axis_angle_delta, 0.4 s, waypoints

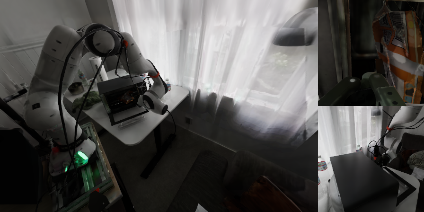R 423 226 115, -23 97 -11, 2 -11 -99, 36. Camera 154 -578 657, 42 66 -62, 81 -58 -7

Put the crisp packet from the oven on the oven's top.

position: 0.2 0.4 0.0; rotation: 0.99 0.10 0.03 1.7; gripper: 3.6
